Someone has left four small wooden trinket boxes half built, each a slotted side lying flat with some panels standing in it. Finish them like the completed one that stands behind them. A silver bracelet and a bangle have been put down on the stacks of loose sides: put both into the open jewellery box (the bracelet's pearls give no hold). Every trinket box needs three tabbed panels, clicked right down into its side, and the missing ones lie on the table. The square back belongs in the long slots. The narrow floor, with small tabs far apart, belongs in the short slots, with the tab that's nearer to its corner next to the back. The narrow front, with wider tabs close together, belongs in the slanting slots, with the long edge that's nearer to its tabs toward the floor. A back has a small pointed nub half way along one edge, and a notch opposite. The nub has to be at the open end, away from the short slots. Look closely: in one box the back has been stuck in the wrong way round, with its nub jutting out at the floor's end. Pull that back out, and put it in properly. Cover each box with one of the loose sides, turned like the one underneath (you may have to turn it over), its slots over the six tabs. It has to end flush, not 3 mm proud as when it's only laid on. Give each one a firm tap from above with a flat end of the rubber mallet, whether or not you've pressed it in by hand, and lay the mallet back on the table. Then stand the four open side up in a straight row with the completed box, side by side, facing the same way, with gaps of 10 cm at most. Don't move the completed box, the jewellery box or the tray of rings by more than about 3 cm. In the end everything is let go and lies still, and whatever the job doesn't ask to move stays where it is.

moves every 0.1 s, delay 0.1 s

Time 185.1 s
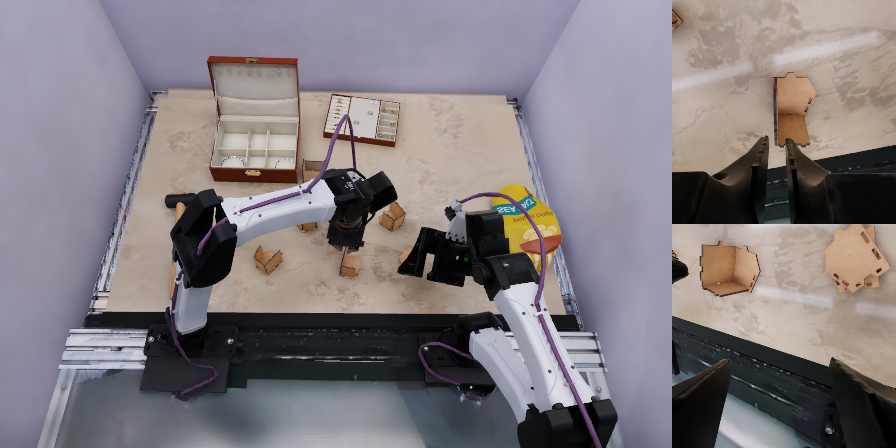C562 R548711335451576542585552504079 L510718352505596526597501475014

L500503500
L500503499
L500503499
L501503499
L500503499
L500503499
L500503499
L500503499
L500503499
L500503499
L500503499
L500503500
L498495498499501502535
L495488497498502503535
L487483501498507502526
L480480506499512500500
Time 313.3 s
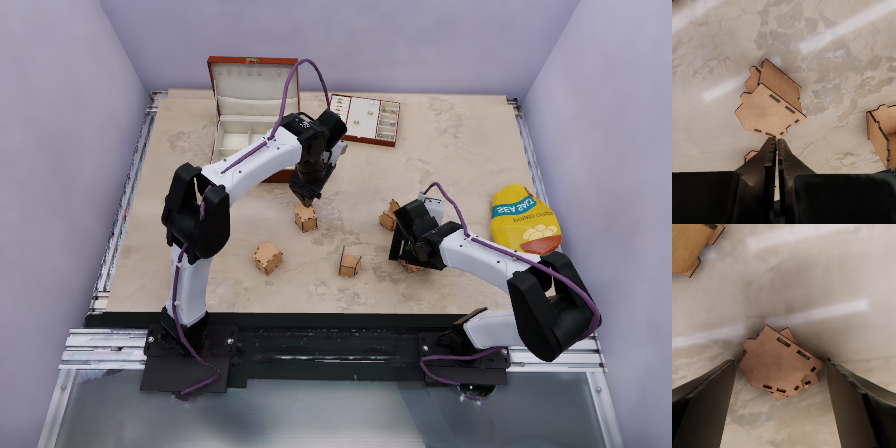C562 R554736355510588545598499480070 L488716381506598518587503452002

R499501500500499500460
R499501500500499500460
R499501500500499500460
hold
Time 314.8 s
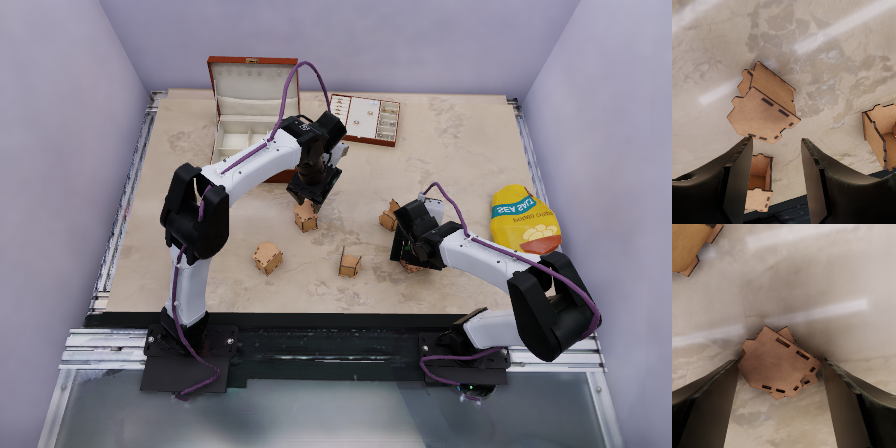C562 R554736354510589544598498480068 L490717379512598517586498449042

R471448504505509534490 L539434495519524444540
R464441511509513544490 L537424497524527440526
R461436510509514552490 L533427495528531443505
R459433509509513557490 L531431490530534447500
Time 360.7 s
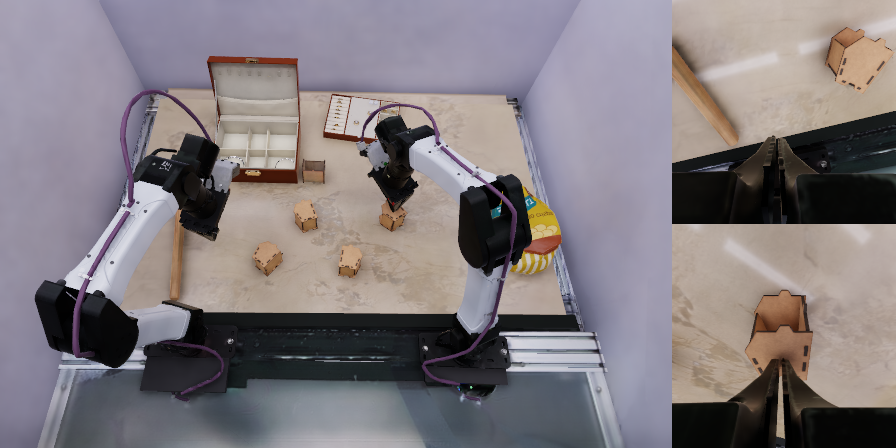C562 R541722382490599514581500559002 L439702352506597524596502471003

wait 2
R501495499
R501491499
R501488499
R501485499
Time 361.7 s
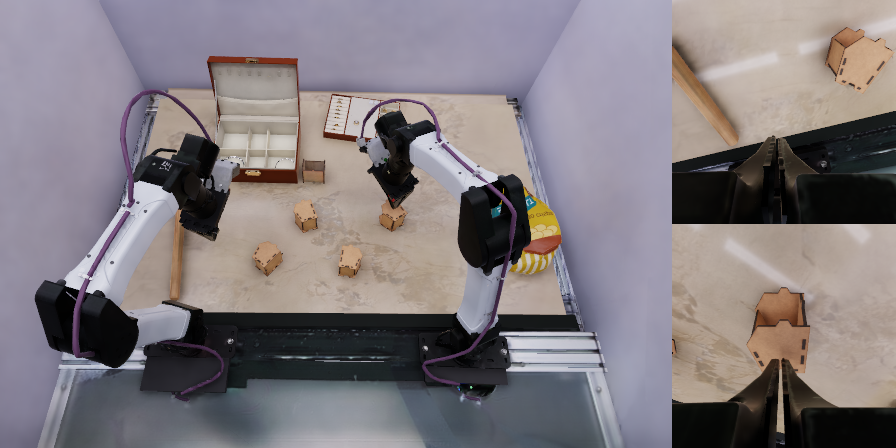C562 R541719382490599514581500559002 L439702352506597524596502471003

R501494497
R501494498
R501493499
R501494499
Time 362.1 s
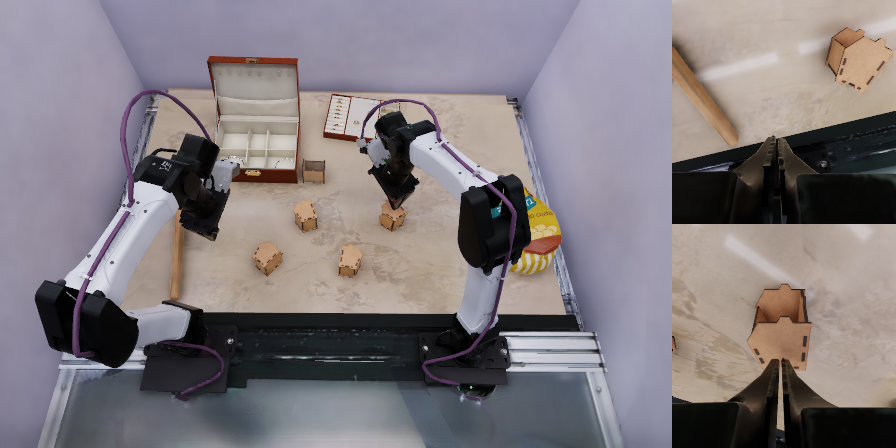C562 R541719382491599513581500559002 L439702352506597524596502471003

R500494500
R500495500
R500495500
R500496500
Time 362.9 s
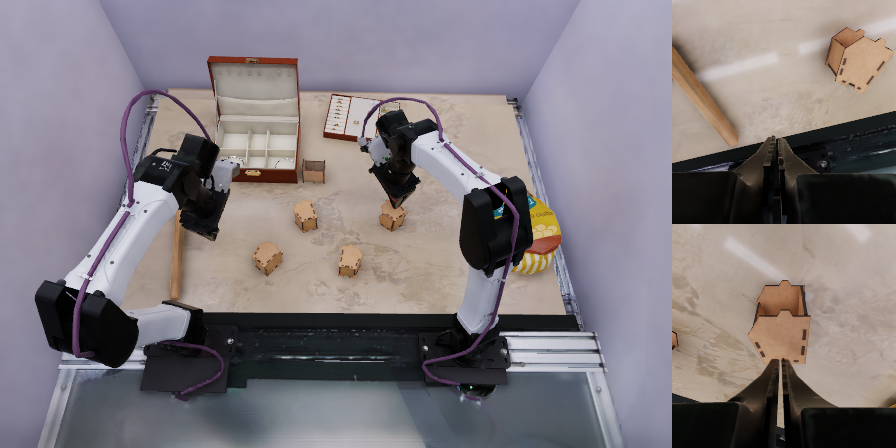C562 R541717381490599514581500559002 L439702352506597524596502471003

hold
R502494495498500499500 L493502512505499502540
R504487491496501498500 L486504524511498504540
R508471489496504498500 L469510543519493508533
R511457488498507499500 L454517556524489511505
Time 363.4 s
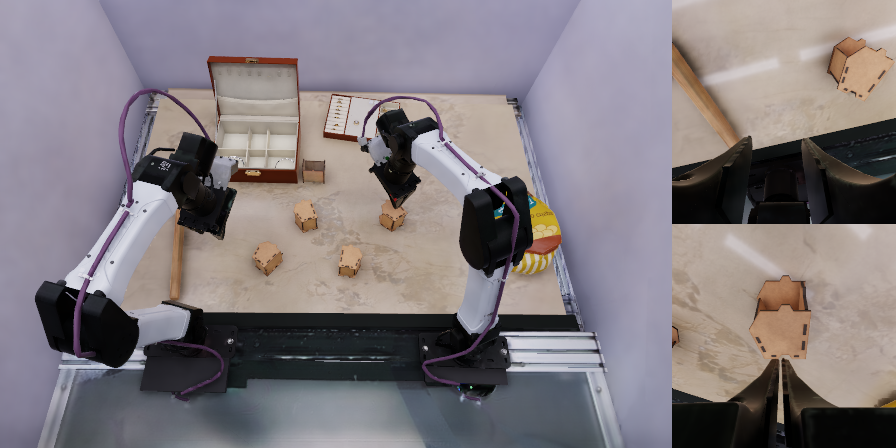C562 R542715381491599513581500559002 L437702356505596529596503473042

R526462479501516500500 L440522562527484514500
R541472471504524501500 L435521567529483515500
R557487456503530500500 L438521563528484514500
R564499448500533499500 L441522558525485514500
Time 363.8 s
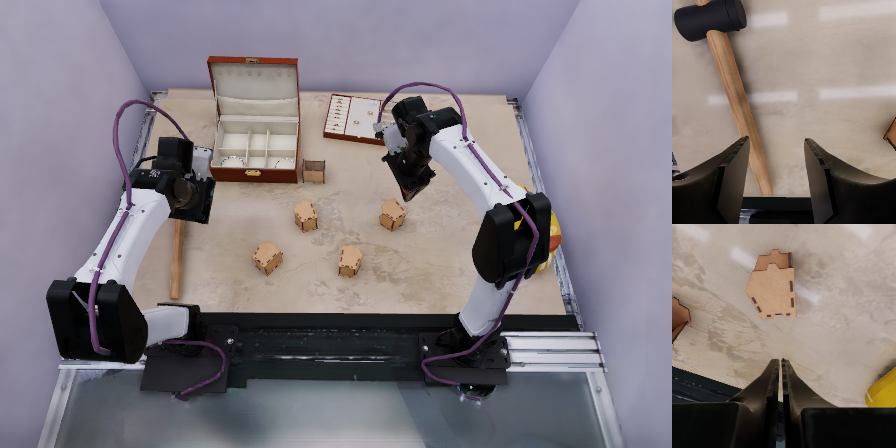C562 R549703376490598519588500548002 L421710370489588547598517492045

R563505448498533499500 L453522545519488511500
R560506450498531499500 L462521534514490509500
R553507454498528499500 L477519521509494506500
R547508457497524499500 L487521509504497504500
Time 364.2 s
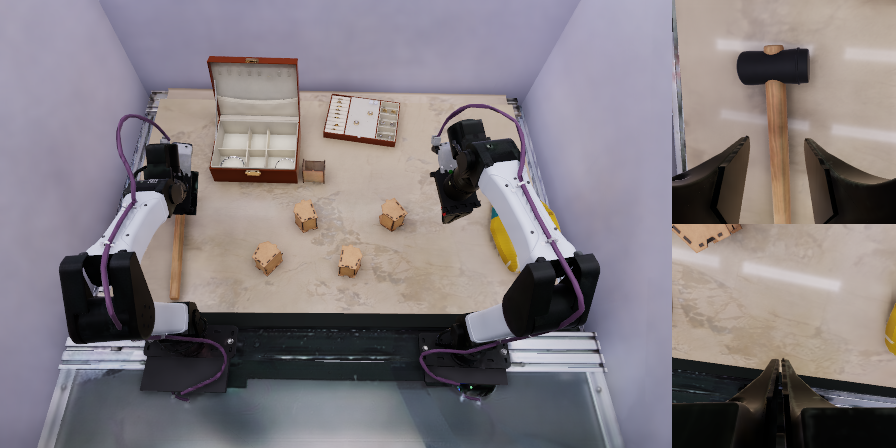C562 R568700360496597524599500517002 L408718381475579556597525507045

R536508466497519499500 L493519501501499503500
R529510472496515499500 L495517496499499502500
R520511479495511499500 L495511497
R515512483495508500500 L495507498
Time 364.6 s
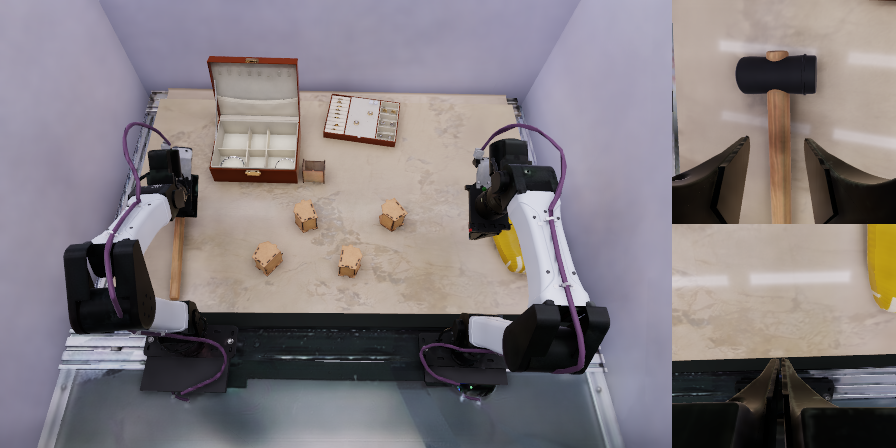C562 R580698351501596528600500496002 L407723382474579556596526509045

R510512488495506500500 L495505498
R508512490495504500500 L495505498
R504511492495502500500 L495505497
R502512493494501500500 L496504497
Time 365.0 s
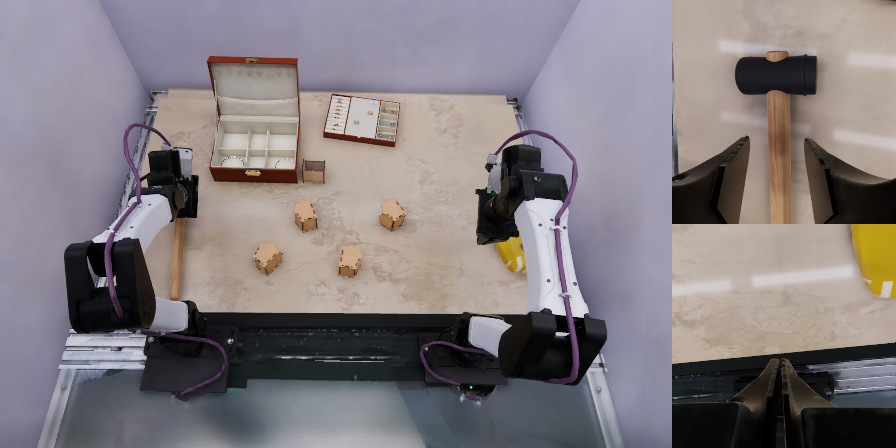C562 R583698349503596528599500490002 L406724382473578556596526509045

R501512494494500500500 L497502499
R501512494494500500500
R501512495495500500500
R501512495495500500500
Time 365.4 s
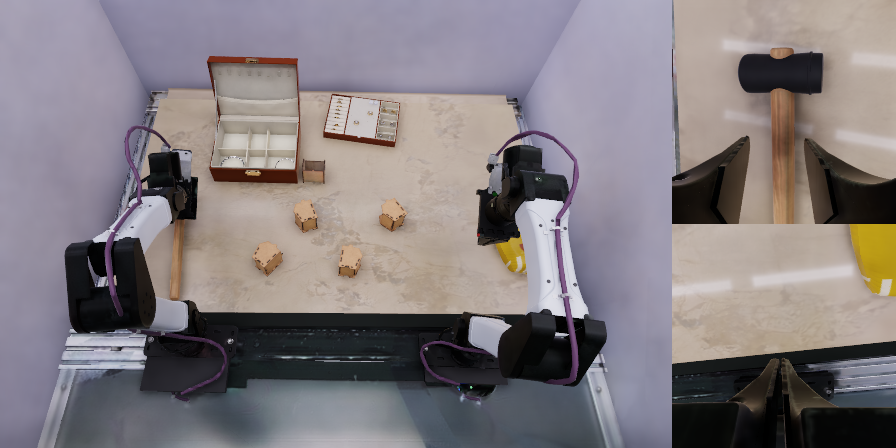C562 R584698348503596528599500489002 L406725381472578556596527510045

R501511495495500500500
R501507498497500500500
R501504500
R501503501
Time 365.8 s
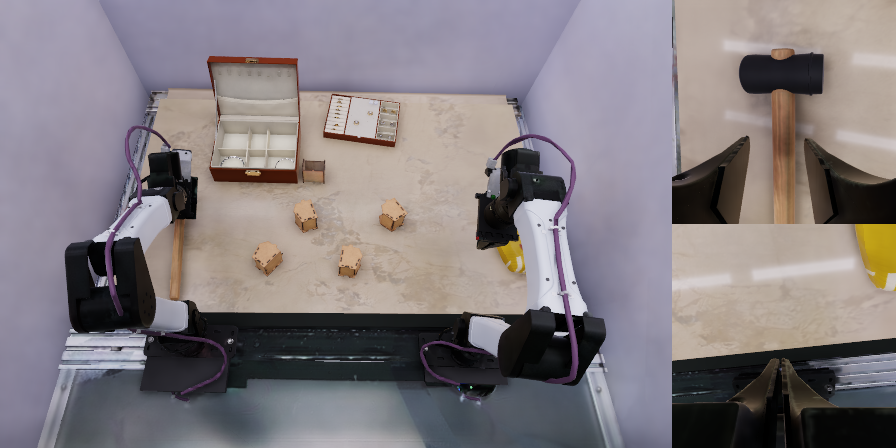C562 R584700347503597524599500489002 L405725381472578556596528510045

hold
hold
hold
hold
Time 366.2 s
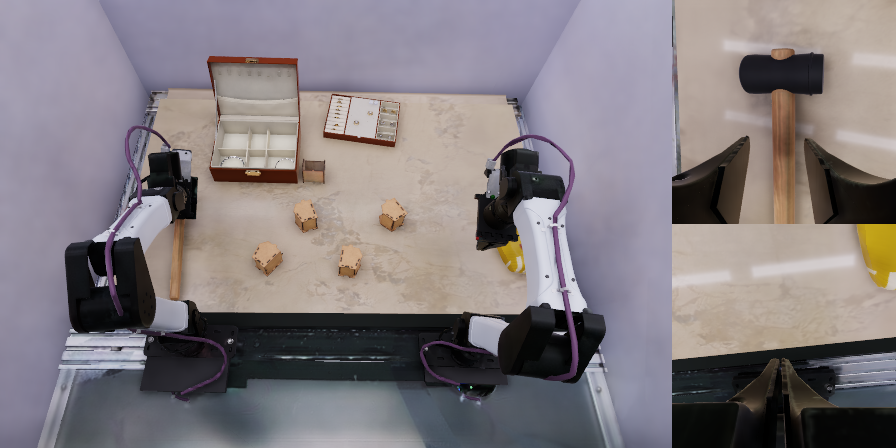C562 R584701347503597523599500489002 L405725381472578556596528510045

hold
L498504503502500500500
L496508508504499500500
L497515507503500500500
L498516506
L500514505502501500500
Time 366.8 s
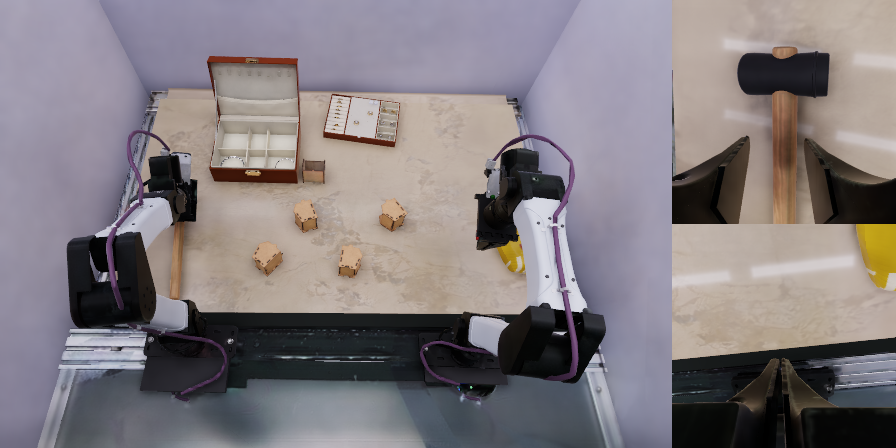C562 R584701347503597523599499489002 L404728381471578555595528511045

L500508506
L501505506
L501505505502501500500
L502506503
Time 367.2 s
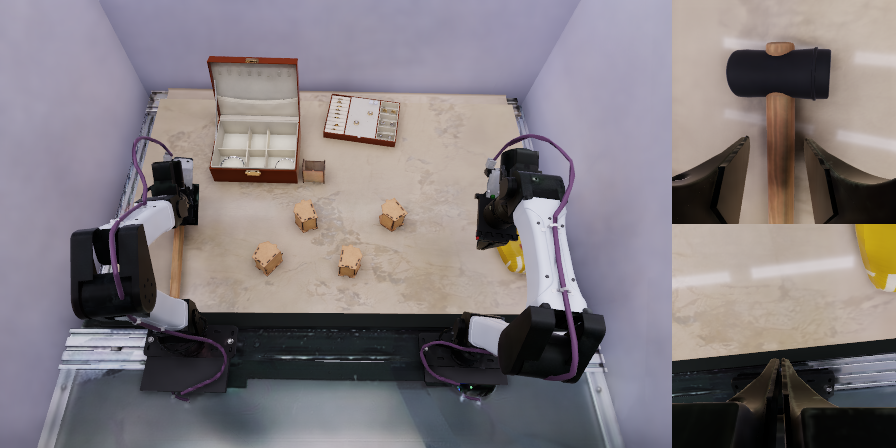C562 R584701347503597524599499489002 L404732381471578555595528511045

L501506503
L502507502500500500500
L502506502
L501504502
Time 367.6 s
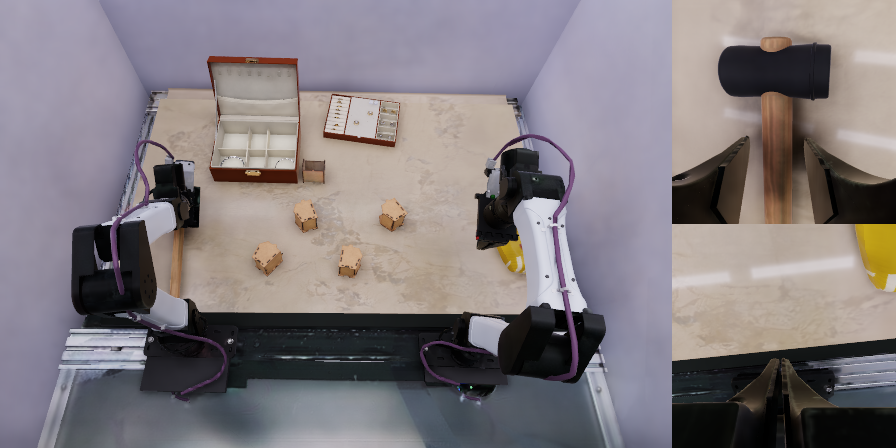C562 R584701347503597524599499489002 L404735381471579555595528510045

L501502502
L501502501
L502502501
L502502501
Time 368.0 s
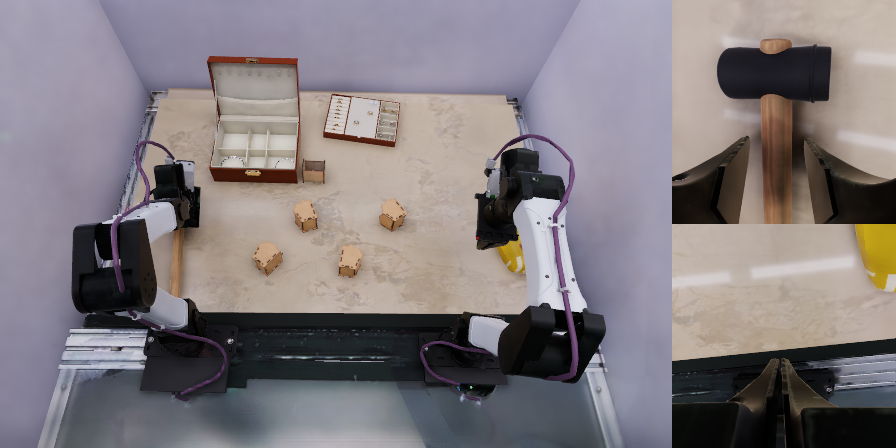C562 R584701347503597524599499489002 L404735381471578555595528510045

L502502501
L501502500
L501502500
L501502499
L501502499499500499460
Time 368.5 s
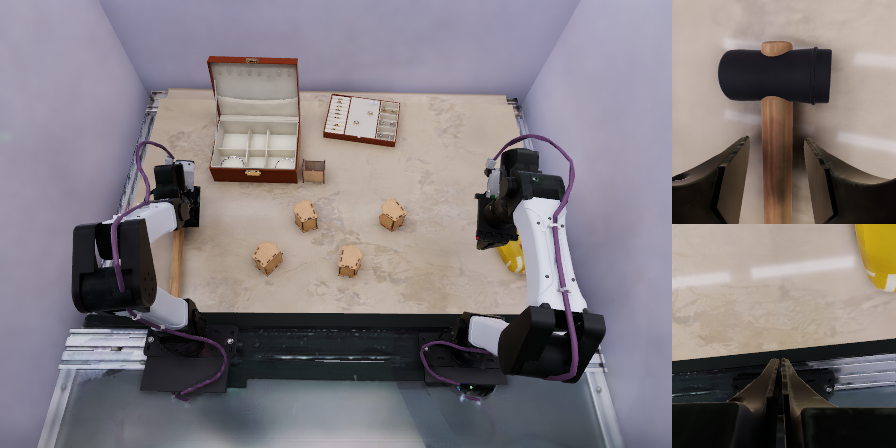C562 R584701347503597524599499489002 L404735381471578556595528511045

L501502499499500499460
L501501499499500499466
L500499500500500500479
L500499500500500500479
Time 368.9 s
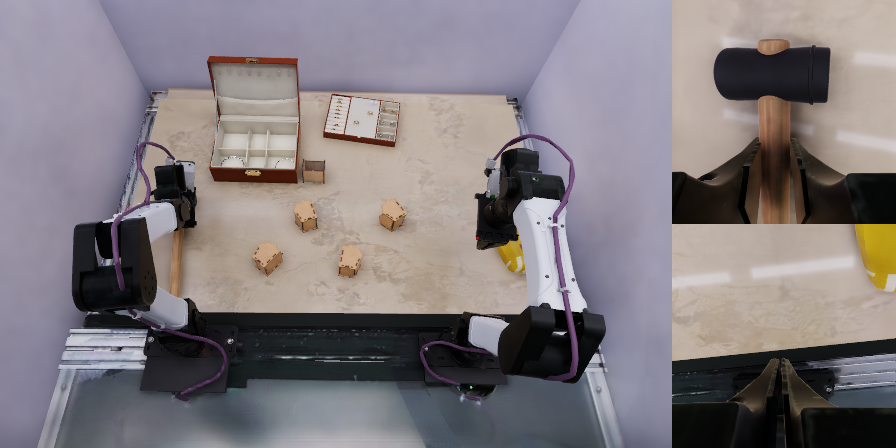C562 R584701347503597524599499489002 L404736381471578555595528511022

L500499500500500500479
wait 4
L501495493497500499490
L502490487493500499490
L502473484492500499490
L502456483491501499490
L501441491496501499490
L500431503
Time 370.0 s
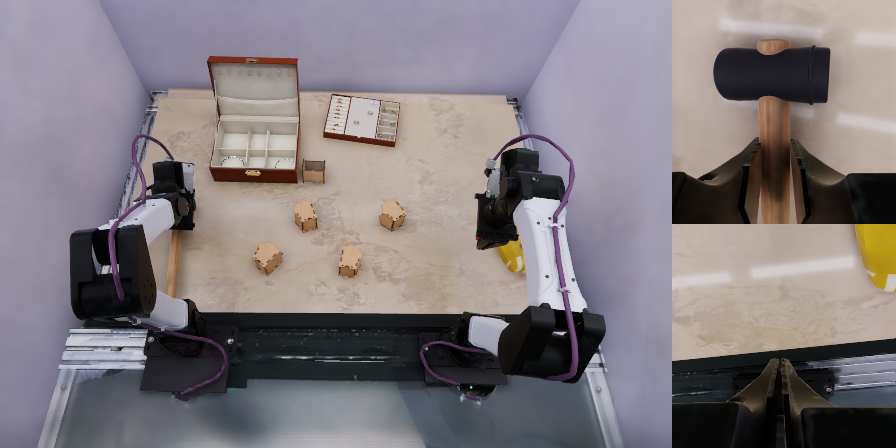C562 R584701347503597524599499489002 L405731376472583547596528508022

L505434508505502497490
L510441506505503494490
L530455496506506481490
L548463488508508468490
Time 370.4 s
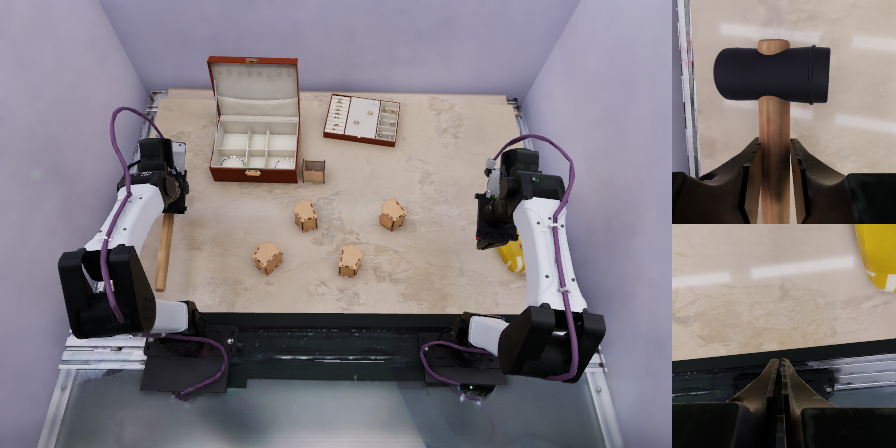C562 R584701347503597524599499489002 L406715378474583549596526508022

L567467473509510453490
L580466462509511443490
L584467454507511438490
L587471447504513436490
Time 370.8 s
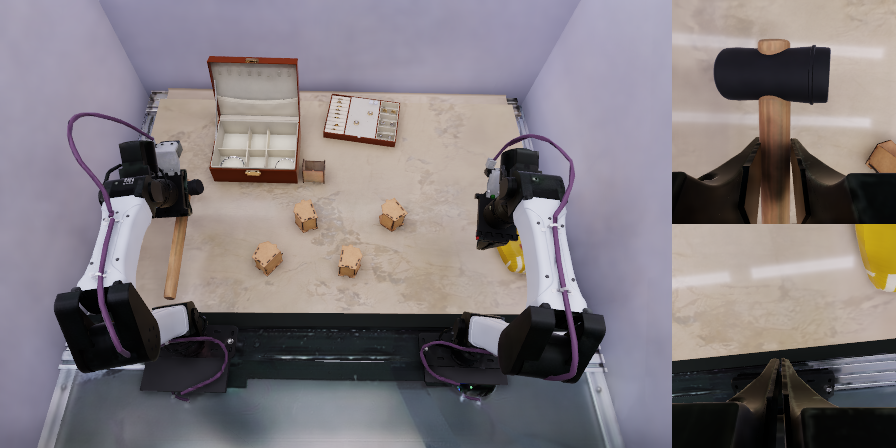C562 R584701347503597524599499489002 L420707372507582557599490503022

L586474443499514435490
L590482430489515430490
L592489419477516427490
L592494410468518426490
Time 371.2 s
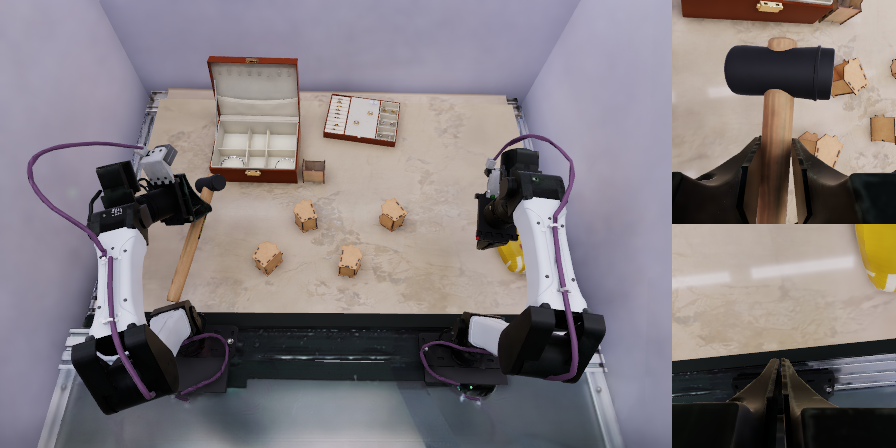C562 R584701347503597524599499489002 L435697369545556570587456479023

L586502407459518431490
L579509406451517437490
L564521413448515449490
L552532419445512458490
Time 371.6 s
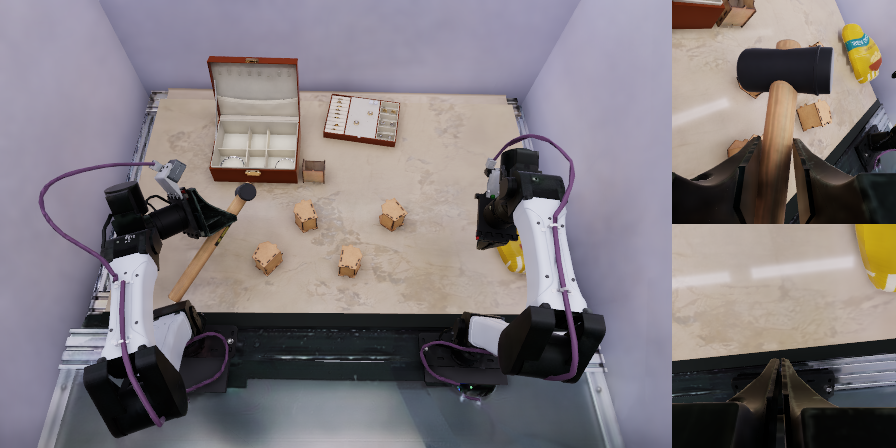C562 R584701347503597524599499489002 L452693360573529561562434457026

L500500500500500500490
L500500500500500500490
L499497501
L503496497500502499478
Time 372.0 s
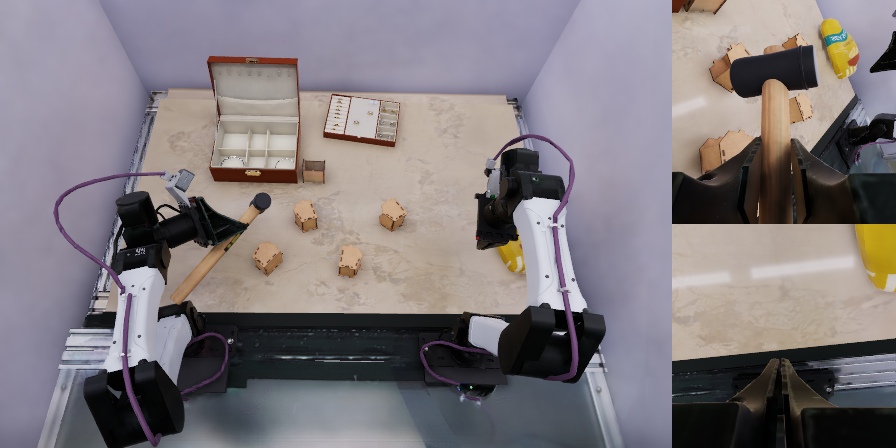C562 R584701347503597524599499489002 L456696358576527559557429459023

L503492496503503499478
L503492496503503499478
L503491496504503499490
L504491496504503499490
